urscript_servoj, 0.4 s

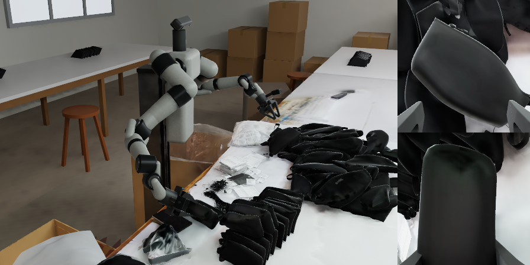R joints 39 42 66 -90 45 70 -69, 247 -542 97, 77 36 -52, -27 -56 -79, 39. L joints 33 54 39 -144 61 57 -5, 448 297 197, 69 -24 -68, -26 -96 7, 58. Torso joints 679. Base. Camera 587 -1801 861, -24 91 -34, 97 25 0
servoj([0.6866, 0.7393, 1.1606, -1.5640, 0.7850, 1.2267, -1.1963]) # right
rq_move(146) # right
servoj([0.5806, 0.9432, 0.6890, -2.5047, 1.0672, 0.9949, -0.0924]) # left
rq_move(90) # left
set_torso([0.679])
set_base([0.000, 0.000, 0.0000])

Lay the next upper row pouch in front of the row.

servoj([0.6733, 0.7399, 1.1089, -1.5117, 0.7689, 1.1651, -1.2018]) # right
rq_move(255) # right
rq_move(86) # left
set_base([0.000, 0.000, -0.0001])
